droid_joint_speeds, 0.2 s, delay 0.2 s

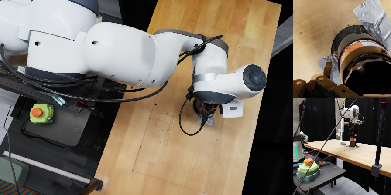R joints -13 39 26 -95 -18 128 39, 660 110 97, -5 2 -100, 35 94 0, 87. Camera 492 -150 949, -8 20 -98, 93 37 0

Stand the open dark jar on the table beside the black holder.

[-0.01, 0.02, 0.01, 0.02, 0.01, -0.02, 0.00, 0.00]
